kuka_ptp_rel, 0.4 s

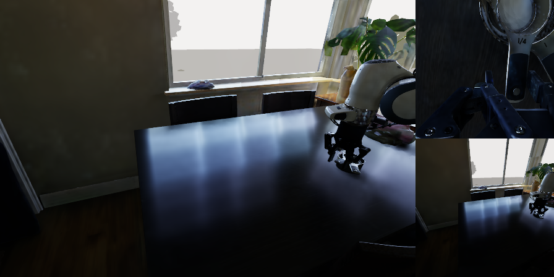R joints -72 48 49 -121 -64 143 -72, 530 -191 50, 6 -3 -100, -100 -7 -6, 45. Camera 208 516 444, 79 -43 -44, -47 -88 1

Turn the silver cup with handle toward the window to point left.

PTP_REL {A1 -0.69, A2 -0.62, A3 0.46, A4 -0.92, A5 -0.03, A6 0.10, A7 0.13}
GRIP(41.3)
